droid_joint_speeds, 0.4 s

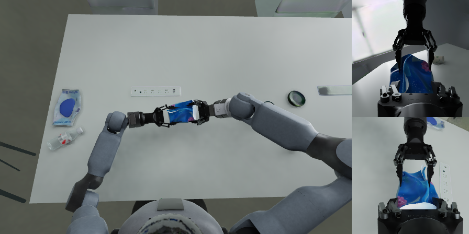R joints -128 -37 79 102 46 -2 -32, 491 -90 182, 20 60 -77, 93 13 34, 71. L joints 40 -66 -8 -83 -15 -12 64, 491 -47 166, 15 -98 -10, -94 -11 -33, 65. Camera 146 -2 1090, 34 -3 -94, -1 -100 3

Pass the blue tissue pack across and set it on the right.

[0.00, 0.00, 0.00, 0.01, 0.00, 0.00, 0.00, 0.38, 0.00, 0.00, -0.01, 0.00, -0.01, 0.00, 0.01, 0.22]
